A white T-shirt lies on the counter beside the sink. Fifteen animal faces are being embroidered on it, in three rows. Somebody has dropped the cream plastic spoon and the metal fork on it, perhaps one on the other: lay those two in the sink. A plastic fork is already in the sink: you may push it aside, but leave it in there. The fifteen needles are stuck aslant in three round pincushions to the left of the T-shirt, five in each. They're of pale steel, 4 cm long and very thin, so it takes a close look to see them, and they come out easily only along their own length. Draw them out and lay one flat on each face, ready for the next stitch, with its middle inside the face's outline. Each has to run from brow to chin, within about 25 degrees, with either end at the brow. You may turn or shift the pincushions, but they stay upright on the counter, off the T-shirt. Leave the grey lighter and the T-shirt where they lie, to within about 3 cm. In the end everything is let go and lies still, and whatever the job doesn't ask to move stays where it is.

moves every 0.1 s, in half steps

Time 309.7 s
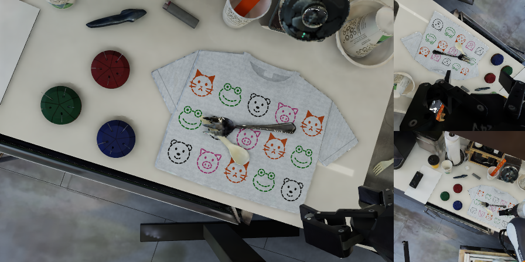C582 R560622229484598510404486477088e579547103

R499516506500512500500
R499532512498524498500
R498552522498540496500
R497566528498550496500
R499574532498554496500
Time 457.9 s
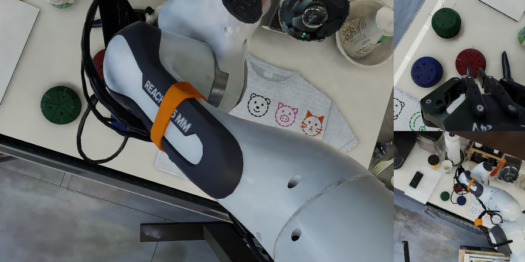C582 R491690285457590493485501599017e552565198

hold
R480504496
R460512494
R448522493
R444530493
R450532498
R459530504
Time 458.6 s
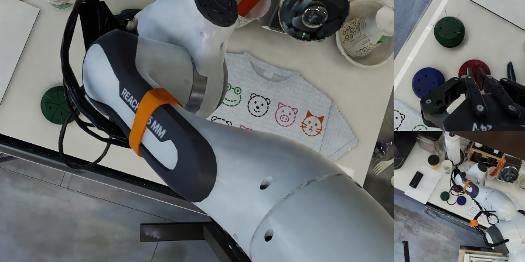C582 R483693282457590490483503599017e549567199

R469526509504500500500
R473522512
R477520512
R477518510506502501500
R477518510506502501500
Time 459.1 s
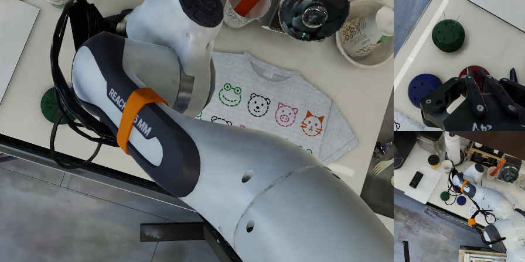C582 R479696282457590490482503598017e547570200

R479514508506502501500
R483512509506504501500
R487512509506504501500
R489510509
R491508509
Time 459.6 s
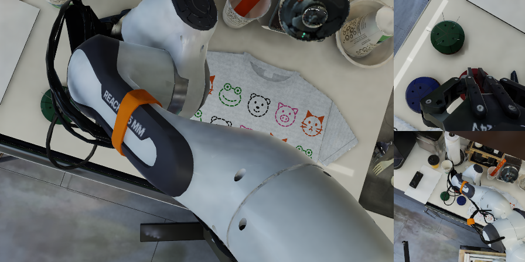C582 R478698282457590490482502598017e547571201

R491506509
R491506509
R493506507
R496504504
hold
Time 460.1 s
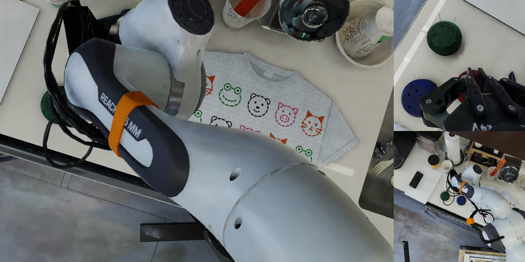C582 R477699283457590493484500599017e546572201

hold
hold
hold
R502498500498500500483
R502500500498500500483
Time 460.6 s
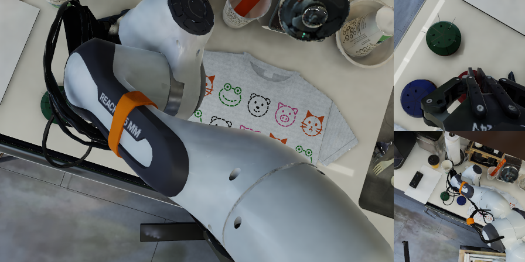C582 R477698284457590493484500599009e546572201

R502500498498500500486
hold
R496492496
R489482491
R483472488
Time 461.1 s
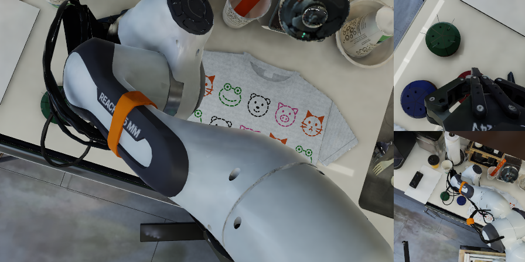C582 R476698284457590493485500599002e546571201

R477462484
R494444479500490496498
R514428475501484492498
R551436472501472486498
R585452470502464480498
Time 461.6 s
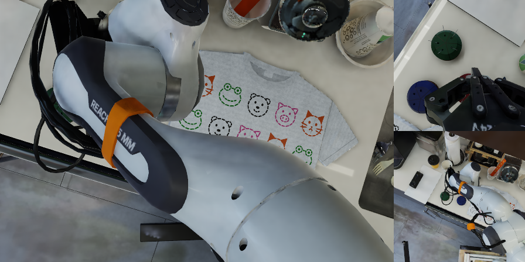C582 R476690283459591491478499597002e547568198

R608474466504458478498
R618488460506454476498
R618496458506452478498
R618496456508452479498
R616496456508452479498
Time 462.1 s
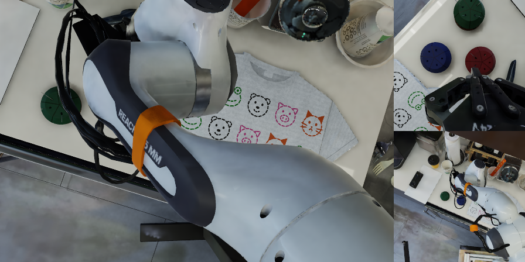C582 R494689281474596488454499589002e550564195

R616498456510452481498
R616500456510450481498
R616502456510450483498
R616504460514452483498
R614506464515452485498
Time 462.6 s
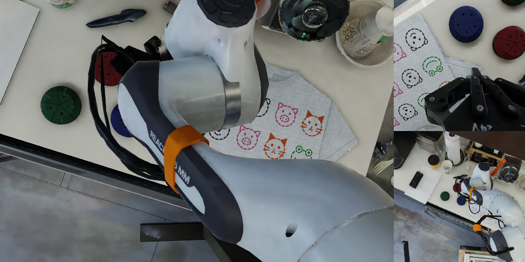C582 R512692277488599488432501574002e553559192

R612508464517452486498
R610508464517452486498
R610508464517452487498
R608508464517452487498
R606508463519452490498
